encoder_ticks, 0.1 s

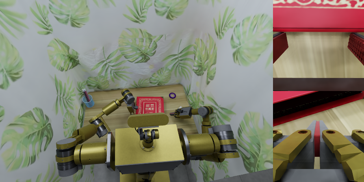R joints 104 -92 91 109 35 -98 130, 392 -283 57, 32 60 -74, 88 -48 0, 0. L joints -126 -105 148 -72 -29 95 35, 445 52 30, -2 -16 -99, -99 13 0, 83. Camera -193 46 1306, 57 -2 -82, -7 -100 -3
3226,997,3081,3288,2445,934,3527,0,616,856,3736,1228,1716,3127,2441,83

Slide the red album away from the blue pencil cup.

3226,997,3081,3287,2445,935,3527,0,610,860,3749,1229,1703,3116,2432,83
